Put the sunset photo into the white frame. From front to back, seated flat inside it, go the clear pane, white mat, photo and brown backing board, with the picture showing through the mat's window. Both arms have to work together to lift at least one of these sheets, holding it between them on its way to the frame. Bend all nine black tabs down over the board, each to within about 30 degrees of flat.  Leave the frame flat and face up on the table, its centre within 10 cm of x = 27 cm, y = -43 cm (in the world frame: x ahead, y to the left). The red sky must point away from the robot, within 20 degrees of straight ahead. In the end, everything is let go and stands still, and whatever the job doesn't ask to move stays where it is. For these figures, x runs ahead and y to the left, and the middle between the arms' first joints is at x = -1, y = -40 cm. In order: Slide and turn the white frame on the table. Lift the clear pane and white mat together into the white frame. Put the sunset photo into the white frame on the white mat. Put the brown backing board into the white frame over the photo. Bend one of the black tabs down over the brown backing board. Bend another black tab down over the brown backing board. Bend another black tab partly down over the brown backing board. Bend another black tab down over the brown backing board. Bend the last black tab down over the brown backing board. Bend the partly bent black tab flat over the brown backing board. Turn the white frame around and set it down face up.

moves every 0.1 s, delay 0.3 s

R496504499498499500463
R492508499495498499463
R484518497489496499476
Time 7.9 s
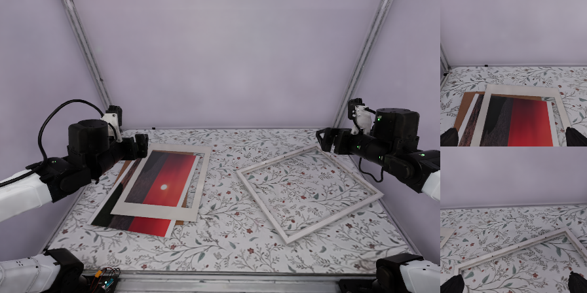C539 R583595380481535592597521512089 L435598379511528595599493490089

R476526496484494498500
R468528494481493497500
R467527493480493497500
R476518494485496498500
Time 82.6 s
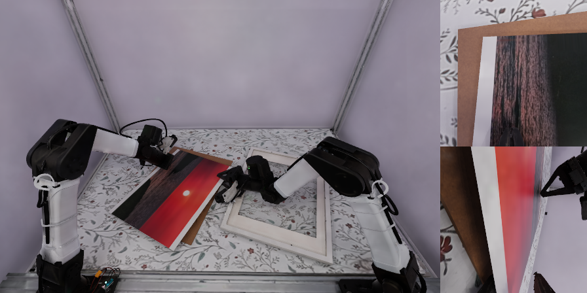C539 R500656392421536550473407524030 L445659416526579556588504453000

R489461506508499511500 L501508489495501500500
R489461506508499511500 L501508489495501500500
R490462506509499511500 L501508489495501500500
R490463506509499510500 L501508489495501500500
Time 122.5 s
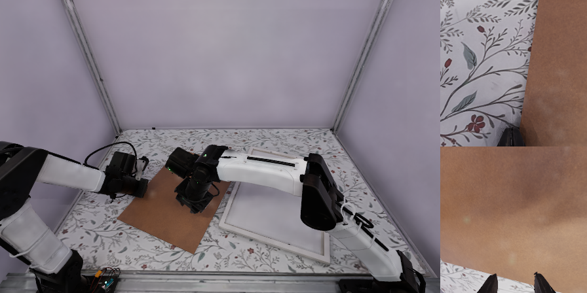C539 R472645351466593513576535446030 L425660383509579561597508476000

R546528497496504477500 L514509491495507495500
R546528498497504477500 L514509491495507495500
R545528497496503478500 L514509491495507495500
R541527495496503480500 L514509491495507495500
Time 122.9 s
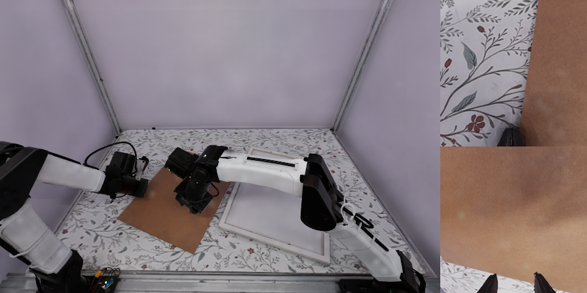C539 R472645352467593513576535445030 L425660383509579561597508476000

R537525493495502482500 L514509491495507495500
R532523491494501484500 L514509491495507495500
R526518491494501487500 L514509491495507495500
R520514492495500490500 L514509491495507495500
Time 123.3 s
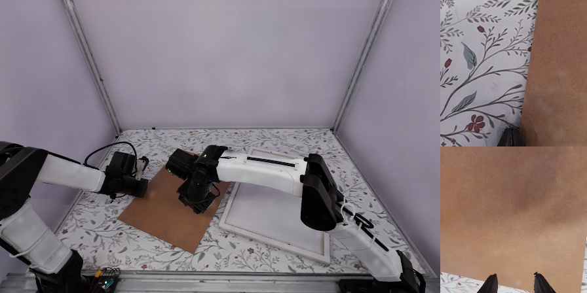C539 R475646352473595516577531444030 L425660383509579561597508476000

R515510494496500493500 L514509491495507495500
R510505496497500496500 L514509491495507495500
R505502497 L514509491495507495500
L514509491495507495500
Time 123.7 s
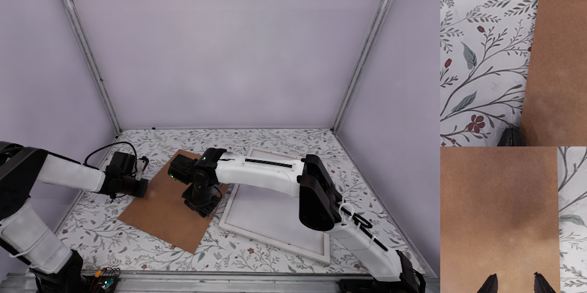C539 R481651351482598513579522442030 L425660383509579561597508476000

R499498499 L514509491495507495500
R497497499 L514509491495507495500
R496496499 L514509491495507495500
R497496499 L514509491495507495500
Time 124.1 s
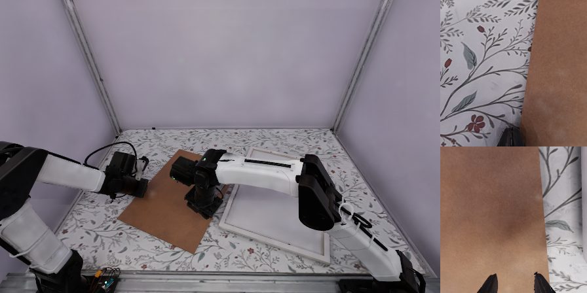C539 R483652350486598511579518442030 L425660383509579561597508476000

R497497499 L514509491495507495500
R497497499 L514509491495507495500
R497497500 L514509491495507495500
R498497500 L514509491495507495500
R498497500 L514509491495507495500
R499497500 L514509491495507495500
R503499503500498500500 L514509491495507495500
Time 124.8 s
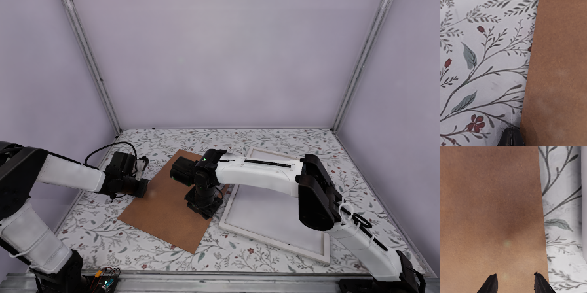C539 R483652350486598511579518442030 L425660383509579561597508476000

R506500506500496500500 L514510491495507495500
R511502509500493499500 L514509491495507495500
R513502511500491499500 L514509491495507495500
R511497512501490501500 L514509491495507495500
R506492511501491502500 L514509491495507495500
R503489508502492503500 L514509491495507495500
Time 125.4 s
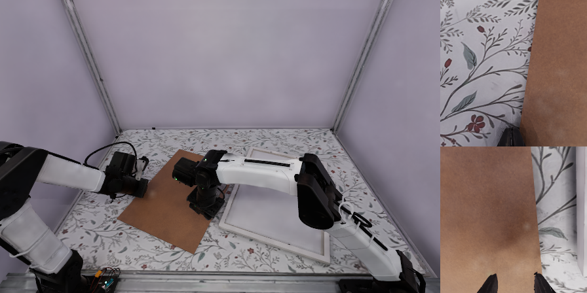C539 R486656351489599508582514444030 L425660383509579561597508476000

R501487507502492504500 L514509491495507495500
R502489507502492504500 L514509491495507495500
R503489507502493503500 L514509491495507495500
R502489508502494503500 L514509491495507495500
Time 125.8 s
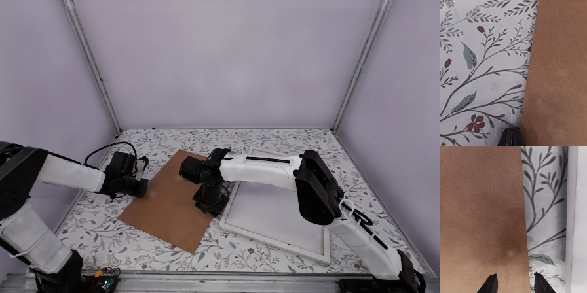C539 R489658354490599507585512449030 L425660383509579561597508476000

R500489506502495503500 L514509491495507495500
R499489504502496503500 L514509491495507495500
R498489502502497503500 L514509491495507495500
R498488502502498503500 L514509491495507495500
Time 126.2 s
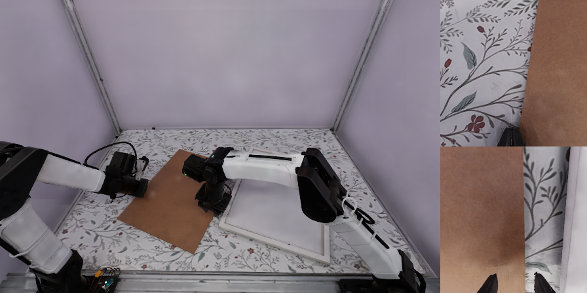C539 R491658355489599506587512452030 L425660383509579561597508475000

R498488502502498503500 L514509491495507495500
R498488502502498503500 L514509491495507495500
R498489502502498503500 L513509491495506495500
R498492502 L514509491495507495500
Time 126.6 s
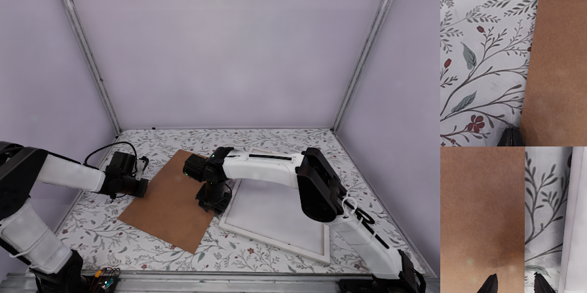C539 R491658355489599506588512454030 L425660383509579561597508475000

R499498501 L514509491495507495500
R500502501 L514509491495507495500
R501504500 L514509491495507495500
R501504500 L513509491495507495500
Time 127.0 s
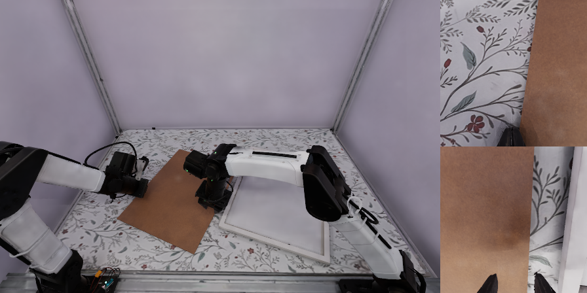C539 R490654356486599508588516455030 L425660383509579561597508475000

R501504500 L513509491495507495500
R500503499 L514509491495507495500
R500503499 L514509491495507495500
R501503500 L513509491495506495500
R501503500 L513509491495506495500
R500503500 L513509491495506496500
R500506499 L513509491495507496500
R500509500 L513509491495507496500
R500513500 L513510491495507496500
R499516500 L513509491495506495500
R499517500 L513509491495506495500
R498514500 L513509491495506495500
R499516500 L513509491495507496500
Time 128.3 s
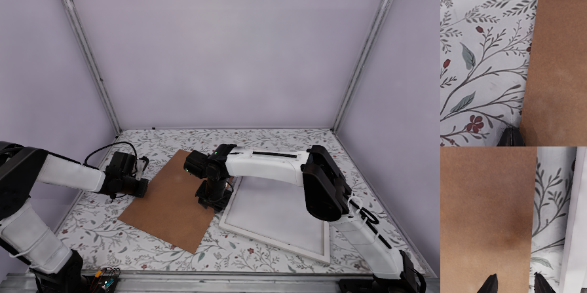C539 R490655356486599507588516456030 L425660383510579560597507475000

R500517500 L513509491495507496500
R500518499 L513509491495507496500
R501518499 L513509491495506496500
R500517499 L513509491495506495500
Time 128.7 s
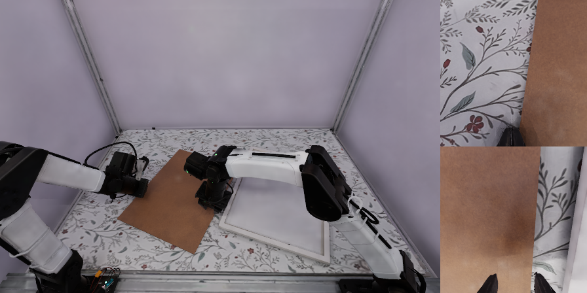C539 R490656356485598508588517456030 L425660383510579560597507475000

R501516499 L513509491495506495500
R501514499 L513509491495507496500
R501513499 L513509491495507496500
R501513499498501498500 L513509491495506496500
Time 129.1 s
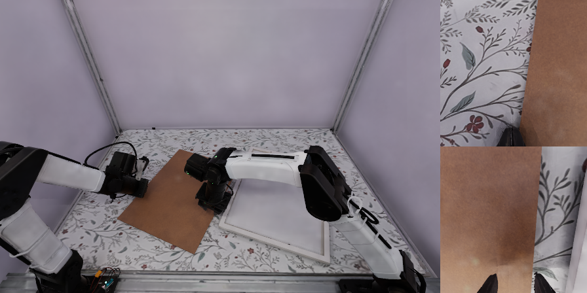C539 R490658356485598508588517456030 L425660383510579560597507475000

R501513498498501498500 L513509491495506496500
R501511499 L513509491495506496500
R500506499 L512509491495506496500
R500504500 L512509491495506496500
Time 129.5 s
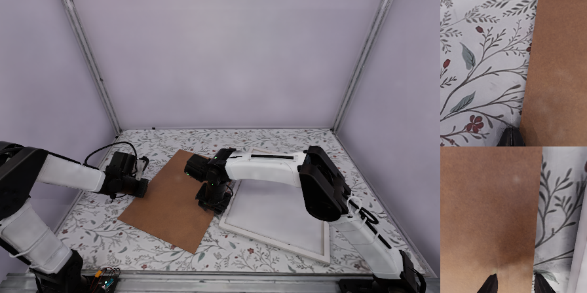C539 R490660356486599507588516456030 L425660383510579560597507475000

R500503500 L512509491495506496500
R500503500 L512509491495506496500
R500503500 L512509491495506496500
R500503500 L512509491495506496500
R500503500 L512509491495506496500
R500503500 L512509491495506496500
R500503500 L512509492495506496500
R500503500 L512509492495506496500
R500503500 L512509491495506496500
R499503500 L512509491495506496500
R498503500 L512509491495506496500
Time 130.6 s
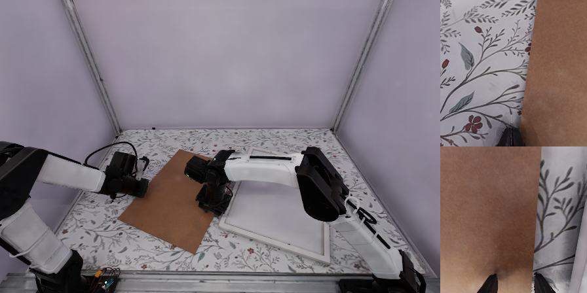C539 R490660356486599507588516455030 L425660383510579560597507475000

R495503501 L512509491495506496500
R494502502 L512509492495506496500
R492502503 L512509491495506496500
R490502505 L512509491495506496500
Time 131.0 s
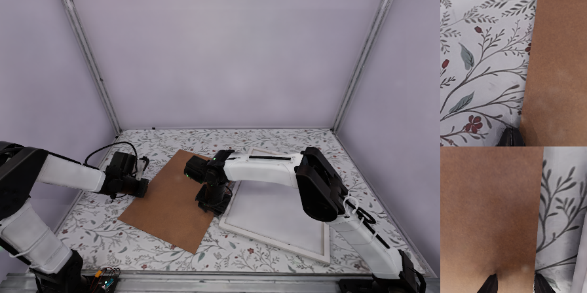C539 R490660356486599507588515455030 L425660383510579560597507475000

R489502505 L512509491495506496500
R488501506502500502500 L512509491495506496500
R488501506503500503500 L512509491495506496500
R489501507503500504500 L512509492495506496500
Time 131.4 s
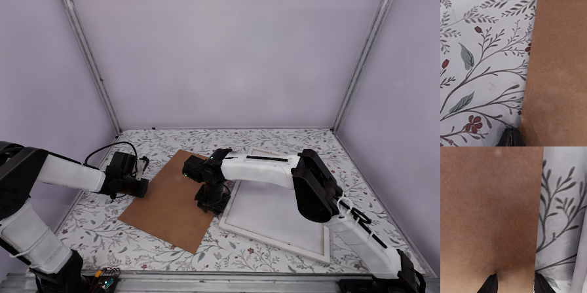C539 R490660356490599505588511454030 L425660383510579560597507475000

R489501507503500505500 L512509492495506496500
R488501507503500505500 L512509491495506496500
R488501506503500505500 L512509491495506496500
R488501506503500505500 L512510491495506496500
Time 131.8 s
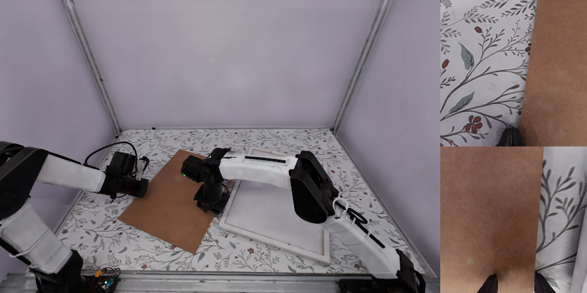C539 R490660356491600504588510454030 L425660383510579560597507475000

R488501507503500505500 L512509491495506496500
R488501507503500505500 L512509491495506496500
R488501507503500505500 L512509491495506496500
R488501506503500505500 L512509491495506496500
R488501506503500505500 L512509491495506496500
R488501506503500505500 L512509491495506496500
R488501506503500505500 L512509491495506496500
R488500506503500505500 L512509491495506496500
R488499506504500505500 L512509491495506496500
R487498507504500505500 L512509491495506496500
R487496508504500506500 L512509491495506496500
R487494508504500506500 L512510491495506496500
R486493508504500507500 L512509491495506496500
R485490508504500507500 L512509492495506496500
R485488508505500508500 L512509491495506496500
R485485508505500508500 L512509491495506496500
R485482508505500508500 L512509491495506496500
R485478507505500508500 L512509491495506496500
R485474507505500508500 L512509491495506496500
R484471505505501508500 L512509491495506496500
R484469504505502508500 L512509491495506496500
R482468501505503508500 L512509492495506496500
R481469498505504508500 L512509491495506496500
R479470495505504508500 L512509491495506496500
R478472493506504509500 L512509491495506496500
R477473492506504509500 L512509491495506496500
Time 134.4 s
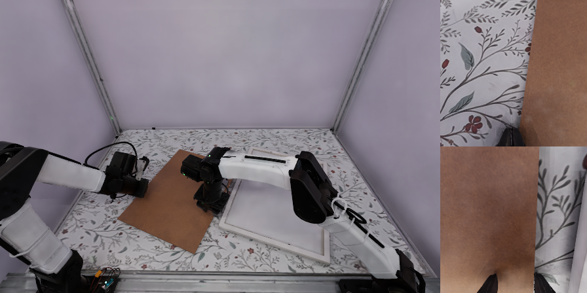C539 R490659356492600503587509451030 L425660383510579560597507475000

R483477491505504506500 L512510491495506496500
R488478492504505504500 L512509492495506496500
R489479493504505504500 L512509491495506496500
R490480494504505503500 L512509491495506496500
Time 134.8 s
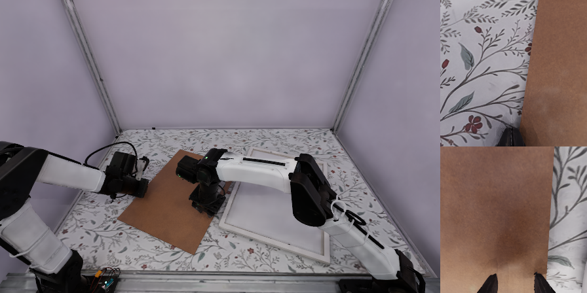C539 R485658353488599505584513448030 L425660383510579560597507475000

R492483493504504502500 L512509491495506496500
R494483496504503502500 L512509491495506496500
R496485497504502502500 L512509491495506496500
R497487499505502502500 L512509491495506496500
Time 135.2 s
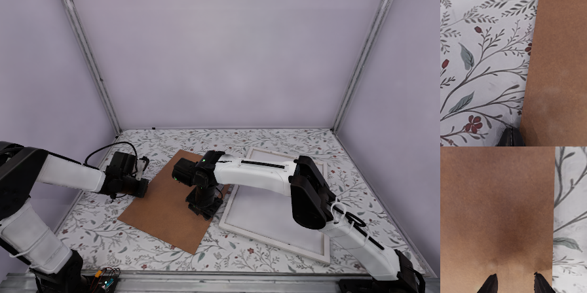C539 R482657351486599506582515444030 L425660383510579560597507475000

R498488500505501502500 L512509491495506496500
R499490499504500501500 L512509491495506496500
R499487499504500501500 L512509491495506496500
R498485500504499502500 L512509491495506496500
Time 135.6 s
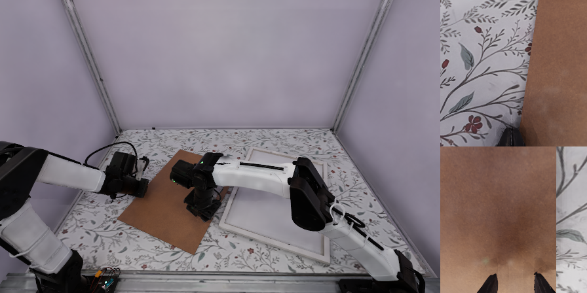C539 R482658350486599506580515442030 L425660383510579560597507475000

R499485500504499502500 L512509491495506496500
R499485500504499502500 L512509491495506496500
R500484499504499501500 L512509491495506496500
R499482499504499502500 L512509491495506496500
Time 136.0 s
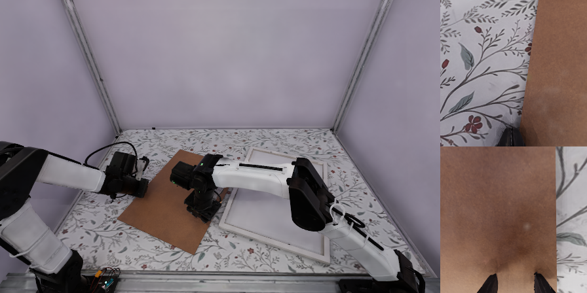C539 R482659350486599507580515442030 L425660383510579560597507475000

R499482499504499502500 L512509491495506496500
R499483500503499502500 L512509491495506496500
R499483500502500502500 L512509492495506496500
R498485501502500502500 L512509491495506496500
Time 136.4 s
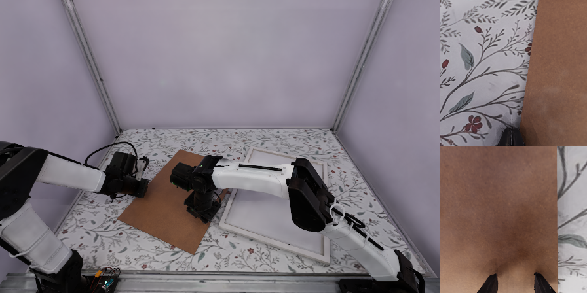C539 R482660350487599508580515442030 L425660383510579560597507475000

R499489501 L512509491495506496500
R499494501 L512509491495506496500
R499498500 L512509492495506496500
L512509491495506496500
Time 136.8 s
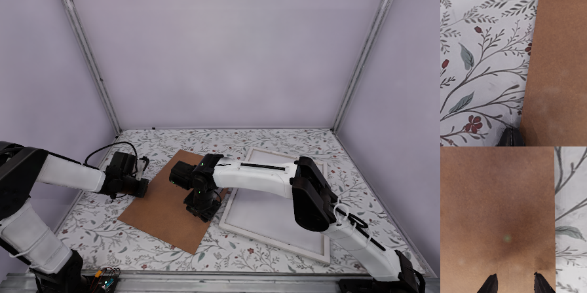C539 R482656350486598510580518443030 L425660383510579560597507475000

L512509492495506496500
R501500499500498500500 L512509491495506496500
R504500497499496500500 L512509491495506496500
R508500495499494499500 L512509491495506496500
R511501493499492499500 L512509491495506496500
R511502493499491499500 L512509491495506496500
R509504493498491499500 L512509491495506496500
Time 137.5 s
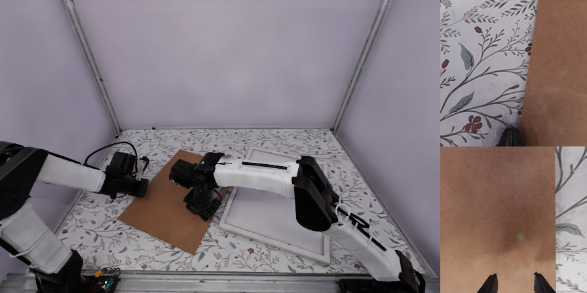C539 R482655350486598510581518444030 L425660383510579560597507475000

R505504495498493500500 L512509491495506496500
R505506495498493500500 L512509492495506496500
R507506494498493500500 L512509491495506496500
R506505494497493500500 L512510491495506496500
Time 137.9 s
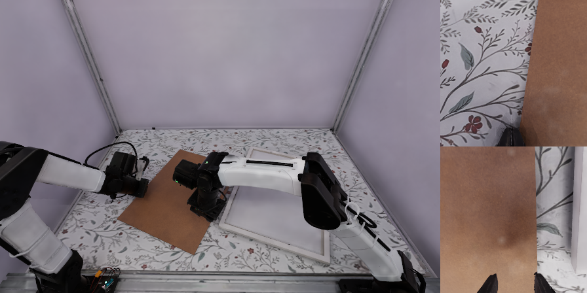C539 R486654348487599510584516449030 L425660383510579560597507475000

R503503496498495501500 L512509491495506496500
R500503497498496501500 L512509491495506496500
R501505498498497501500 L512509491495506496500
R501505498497498500500 L512509491495506496500
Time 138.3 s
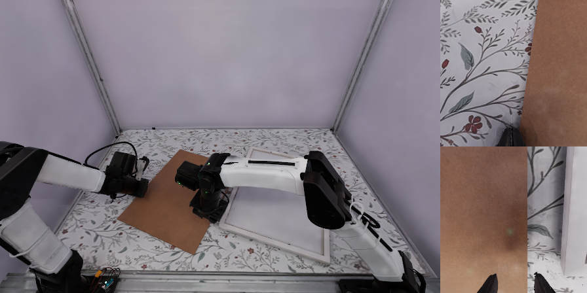C539 R487654347487599509587515453030 L425660383510579560597507475000

R501505498497498500500 L512509491495506496500
R501504498 L512509491495506496500
R502504499 L512509491495506496500
R502504500 L512509491495506496500
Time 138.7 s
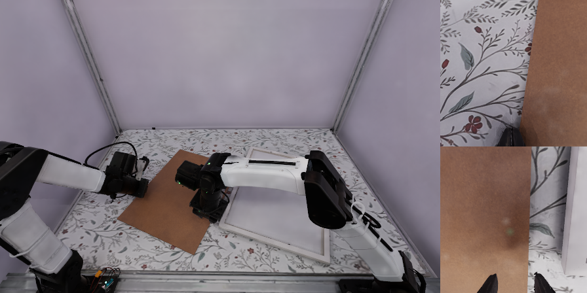C539 R487654347487599508587515454030 L425660383510579560597507475000

R502504500 L512509492495506496500
L512509491495506496500
L512509491495506496500
L512509491495506496500
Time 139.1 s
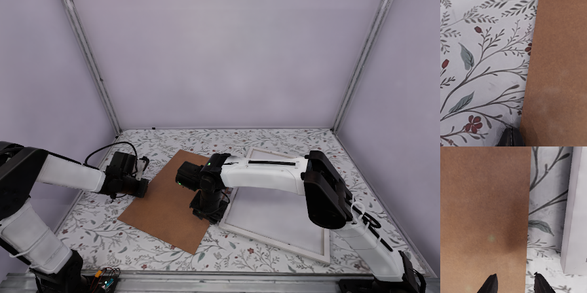C539 R487655346487599506588515455030 L425660383510579560597507475000

L512509491495506496500
R499504501 L512509491495506496500
R498506501 L512509491495506496500
R497510501 L512509492495506496500
R497513501 L512509491495506496500
R497515501 L512509491495506496500
R498519501 L512509491495506496500
R500522500 L512509491495506496500
R501523499 L512509491495506496500
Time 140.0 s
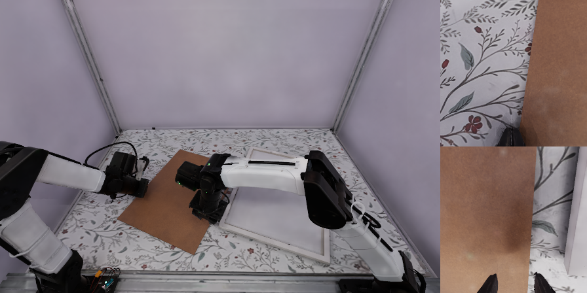C539 R486655346485599507588516455030 L425660383510579560597507475000

R502523499 L512509491495506496500
R501520499 L512509492495506496500
R501519499 L512509491495506496500
R502519499 L512509491495506496500
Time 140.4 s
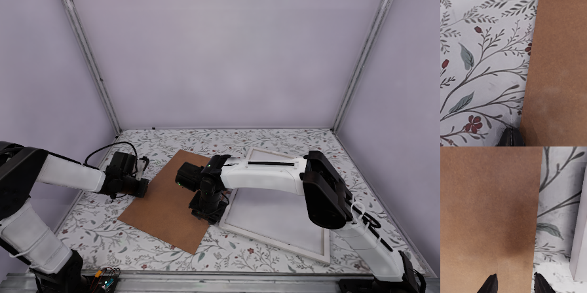C539 R486656347484598507588517455030 L425660383510579560597507475000

R502519499499501497500 L512509491495506496500
R503519499499501497500 L512509491495506496500
R503516499499501497500 L512509492495506496500
R502510499 L512509491495506496500
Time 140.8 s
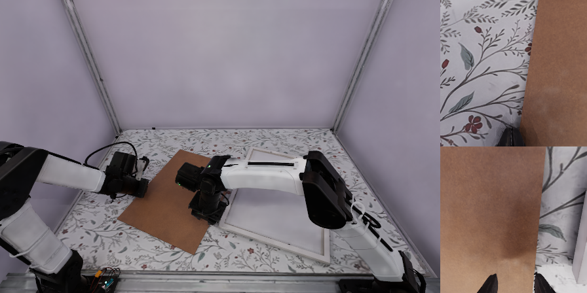C539 R485657347484598508588518455030 L425660383510579560597507475000

R500503500 L512509492495506496500
R500503500 L512509491495506496500
R500503500 L512509492495506496500
R500503500 L512509491495506496500
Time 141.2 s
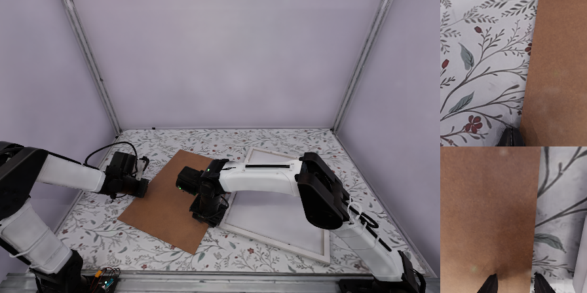C539 R486660346486599507588516455030 L425660383510579560597507475000

R500503500 L512509492495506496500
R500503501 L512509491495506496500
R500503501 L512509491495506496500
R500503501 L512509492495506496500
R500503500 L512509491495506496500
R500503500 L512509492495506496500
R499503501 L512509491495506496500
R498503502 L512509491495506496500
R496503502 L512509491495506496500
R495503503 L512509491495506496500
R494502503 L512509491495506496500
R492502504 L512510491495506496500
R490502505 L512509491495506496500
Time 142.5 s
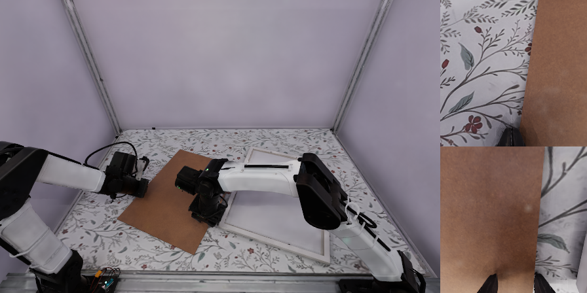C539 R486660347487599506588515454030 L425660383510579560597507475000

R488501506 L512509491495506496500
R488501506502500503500 L512509492495506496500
R487501506502500504500 L512509491495506496500
R487501507502500505500 L512509492495506496500
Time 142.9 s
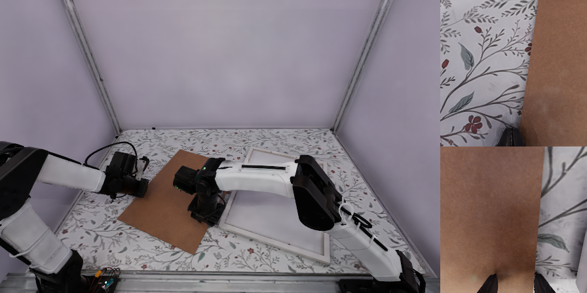C539 R486660347490599505588512454030 L425660383510579560597507475000

R487501507502500505500 L512509491495506496500
R487501506503500505500 L512509491495506496500
R486501506503499506500 L512509491495506496500
R486501506503499506500 L512510491495506496500
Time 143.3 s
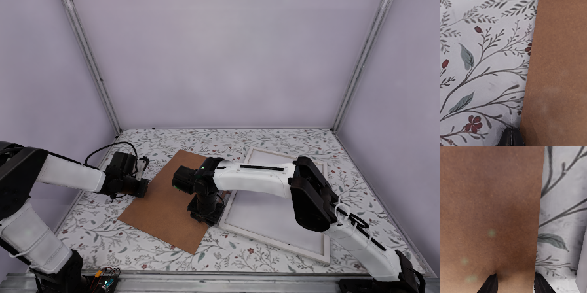C539 R485660347491600504588510454030 L425660383510579560597507475000

R487501507503500506500 L512509492495506496500
R487501506503500506500 L512509491495506496500
R487501506503500506500 L512509491495506496500
R487501506503500506500 L512509491495506496500
R487501506503500506500 L512509492495506496500
R487501506503500506500 L512509491495506496500
R487501506503500506500 L512509491495506496500
R487501507503500506500 L512509491495506496500
R487501507503500506500 L512509491495506496500
R487501506503500506500 L512509492495506496500
R487501506503500506500 L512509491495506496500
R487501506503500506500 L512509491495506496500
R487501506503500506500 L512510491495506496500
R487501506503500506500 L512509491495506496500
R487500507503500506500 L512509492495506496500
R487499507503500506500 L512509491495506496500
R486498507503500506500 L512509492495506496500
R485496507503499507500 L512509491495506496500
R485494507503499507500 L512509491495506496500
R485492507504500507500 L512509491495506496500
R484490507504499508500 L512509491495506496500
R483488507504499508500 L512509492495506496500
R484485508504500509500 L512509491495506496500
R484481508504500509500 L512509491495506496500
R484477507504500509500 L512509491495506496500
R484473507504499509500 L512509491495506496500
R484471506504499509500 L512509492495506496500
R484469507504499509500 L512509491495506496500
R484470506504499509500 L512509491495506496500
R484471506504499509500 L512509491495506496500
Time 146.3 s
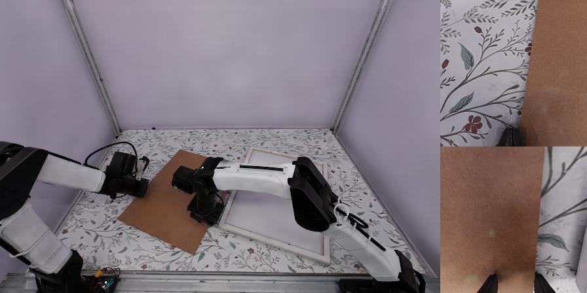C539 R485660347492600504588509454030 L425660383510579560597507475000

R484474506504499509500 L512509491495506496500
R484475507504499509500 L512510491495506496500
R484475507504499509500 L512509491495506496500
R484475507504499509500 L512509491495506496500
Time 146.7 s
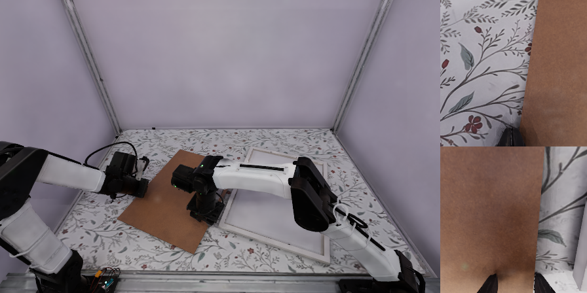C539 R485659347492600504588509454030 L425660383510579560597507475000

R484476506504499509500 L512509491495506496500
R485479506504499509500 L512509491495506496500
R485482506504499509500 L512509491495506496500
R485482506504499509500 L512509491495506496500
